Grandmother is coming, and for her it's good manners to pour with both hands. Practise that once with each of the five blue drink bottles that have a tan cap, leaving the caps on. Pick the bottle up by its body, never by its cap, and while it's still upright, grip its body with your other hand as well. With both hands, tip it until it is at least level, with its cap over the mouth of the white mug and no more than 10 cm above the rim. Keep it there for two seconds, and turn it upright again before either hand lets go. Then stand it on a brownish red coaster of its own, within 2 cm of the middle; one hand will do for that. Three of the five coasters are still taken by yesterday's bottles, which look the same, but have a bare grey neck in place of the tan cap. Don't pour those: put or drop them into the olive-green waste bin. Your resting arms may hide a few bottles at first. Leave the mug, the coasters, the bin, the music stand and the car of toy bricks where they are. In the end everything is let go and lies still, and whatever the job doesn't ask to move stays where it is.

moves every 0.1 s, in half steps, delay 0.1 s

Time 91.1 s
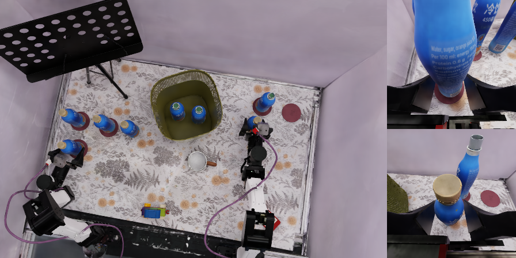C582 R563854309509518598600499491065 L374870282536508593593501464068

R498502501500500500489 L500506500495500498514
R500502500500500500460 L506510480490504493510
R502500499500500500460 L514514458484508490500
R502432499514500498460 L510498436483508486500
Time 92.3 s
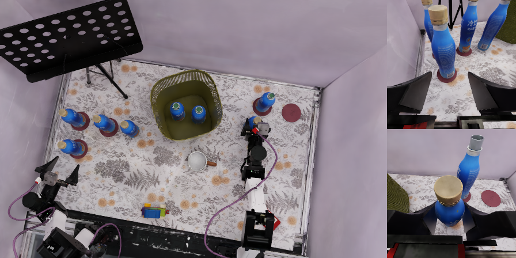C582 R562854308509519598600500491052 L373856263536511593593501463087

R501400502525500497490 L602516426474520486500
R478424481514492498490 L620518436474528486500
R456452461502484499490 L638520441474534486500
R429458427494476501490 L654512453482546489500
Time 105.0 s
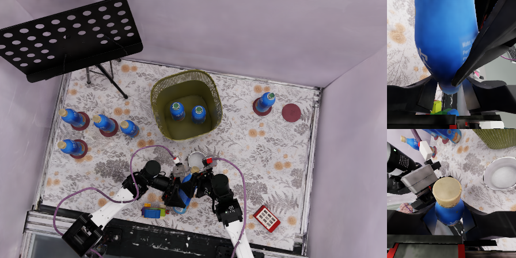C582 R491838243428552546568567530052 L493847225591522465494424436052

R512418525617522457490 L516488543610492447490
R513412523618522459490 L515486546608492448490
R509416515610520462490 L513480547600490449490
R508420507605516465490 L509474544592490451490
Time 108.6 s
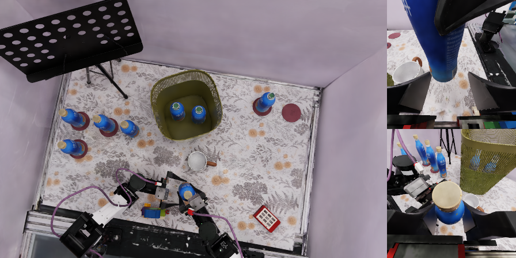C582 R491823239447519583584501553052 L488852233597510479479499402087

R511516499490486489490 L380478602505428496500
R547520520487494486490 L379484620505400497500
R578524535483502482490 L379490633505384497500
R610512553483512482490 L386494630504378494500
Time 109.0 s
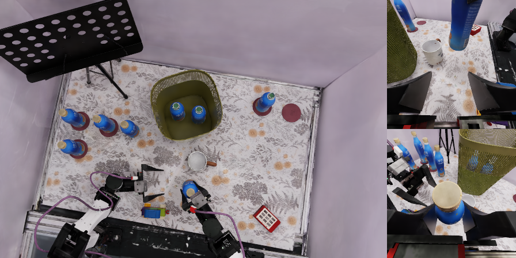C582 R498825243449522583585498553052 L465853246597512519519499402087

R629500564486516484490 L389494626503376492500
R635486578494520487490 L386494625504374489500
R638478588501520488490 L379488629506370489500
R635484592502520490490 L382462636515372484500
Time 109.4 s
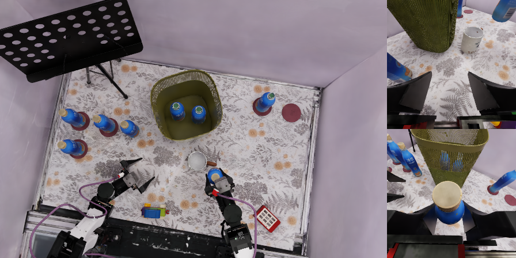C582 R524822258469525592594492534052 L449859261571517569569501428087

R633486597506520493490 L389444635519374480500
R637484602511524495490 L403450620519388480500
R642482606514528496490 L418446608521400479500
R640480607516530497490 L447452580519428480500
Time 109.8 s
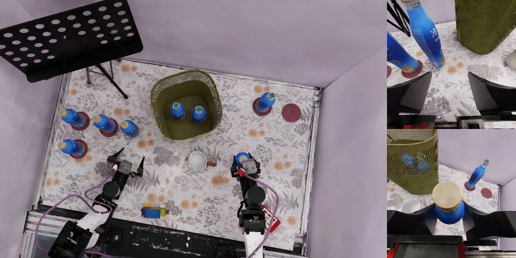C582 R551824273490526596598488514052 L435862277527517595596506472087

R641476609517530499490 L471462555516452482500
R639476610519532498490 L487464530514474483500
R641476609520532500490 L499464516512486483500
R644480607520534500490 L506460513514494483500
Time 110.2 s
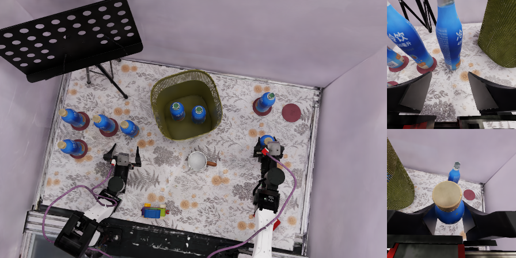C582 R572826288506522597599486497052 L430863281510517598599507489087

R645482605520534500490 L510460513514496483500
R645484603519536502490 L510460513514496483500
R643486604519536502490 L510460513514496483500
R637490600521534503490 L510460513514496483500
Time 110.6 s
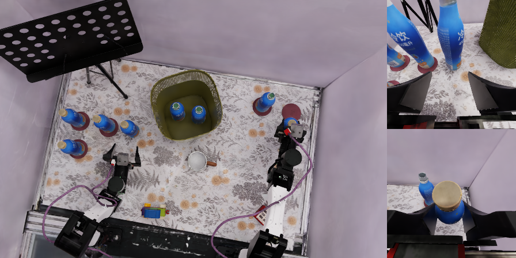C582 R599829307527515595596484475052 L429863281509517598599507490087

R630492596521532503490 L510460513514496483500
R594500580521522502490 L512464512513498485500
R562506566518514501490 L511470510510498489500
R507560539506502508490 L509476509507500492500
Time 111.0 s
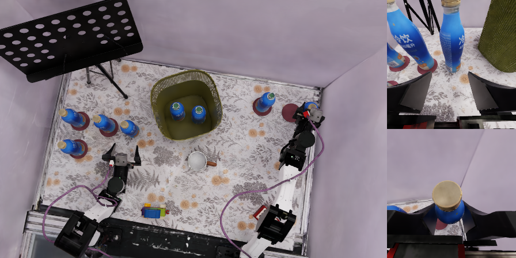C582 R618834321542508591590485460052 L430860281508512599600502492087

R472608522493492514490 L505484506
R460584514492488526490 L502494504
R455550517493488536490
R457532511493490536490
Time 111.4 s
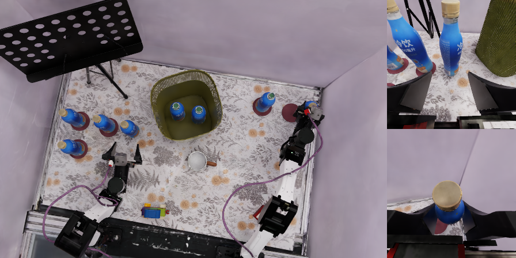C582 R619847322542513590590489459052 L431858282508510599600500492087

R458522504494492534490
R462510504496492524490
R465504505498492519490
R466500507498492514490
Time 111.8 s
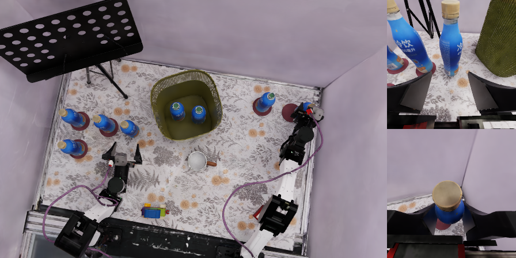C582 R618849322542518589591496458052 L431858282508510599600500492087

R466496507497492512490
R468496506496492511490
R468496506496492511490
R470494507498492510490
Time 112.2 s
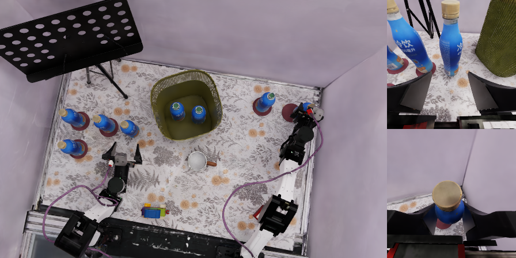C582 R618851322541520589591498458052 L431858282508510599600500492087

R475486507501492506490
R485478505503494503490
R495474504
R503474501
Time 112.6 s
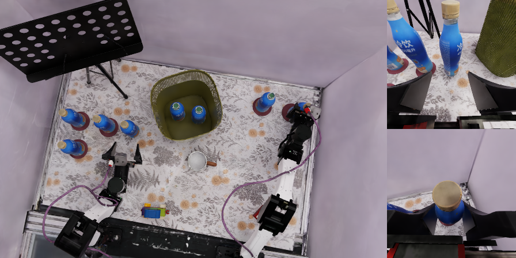C582 R614853323537524590592501462052 L431858282508510599600500492087

R504474500
R505478497
R505480497
R505482497
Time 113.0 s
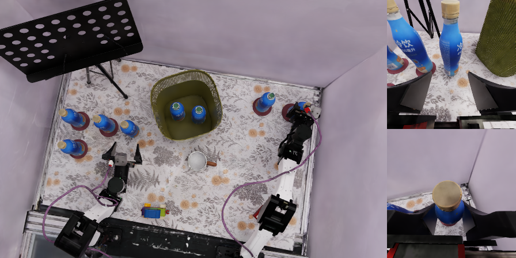C582 R613852323537523590593502462052 L431858282508510599600500492087

R505482497
R505484497
R504488498
R504494498
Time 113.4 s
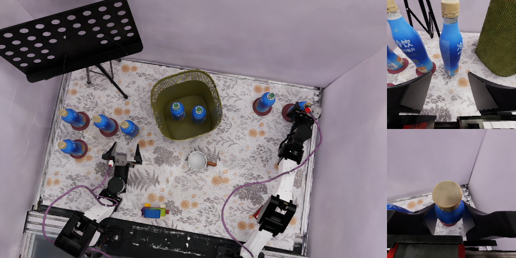C582 R613850323537522590593502462052 L431859282508510599600500492087

R504500498
R504504498
R504506498
R501516506
R498526514
R494574507492500502490
R492624497485500505490
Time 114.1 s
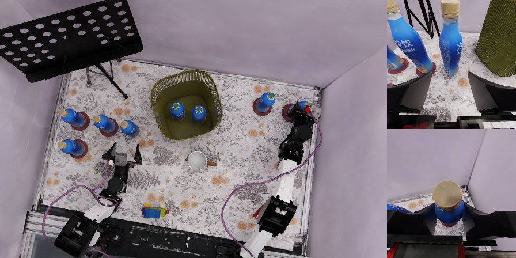C582 R613849323537521591593502462052 L431859282508510599600500492087

R494608501486500504490
R495594504486500504490
R495594503485500505490
R495590503485500505490
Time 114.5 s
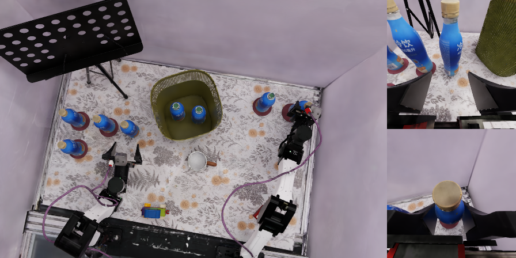C582 R614849323537519591593502462052 L431859282508510599600500492087

R495588503485500505490
R495588503485500505490
R495588503485500505490
R495588503485500505490
R495546504490500502514
R497490508498500501506
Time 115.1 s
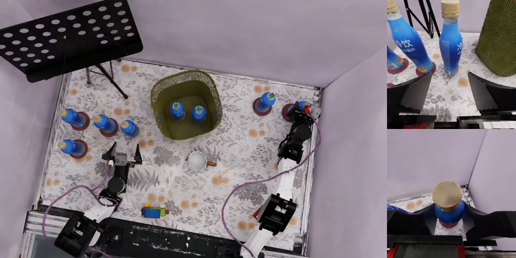C582 R614853324537521591593502462052 L431859282508510599600500492087

R495496504496500502522
R495530498491500504513
R492566488481502507525
R491580485477502508514
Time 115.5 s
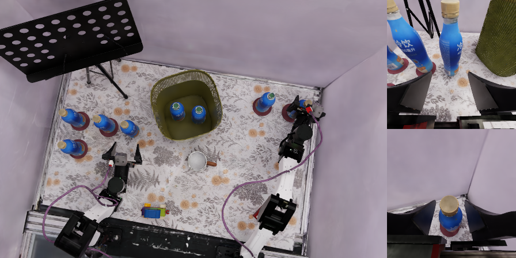C582 R615842327537509592593502462077 L431859282508510599600500492087

R485584467472502511510
R476588449468500512500
R455570422466498513500
R437532401468494512500
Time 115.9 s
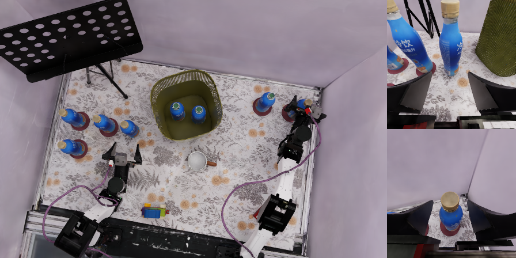C582 R613846324537513592593502462086 L431859282508510599600500492087

R417498406475488507500
R404480421480482505500
R376500443481476502500
R353534458478470499500
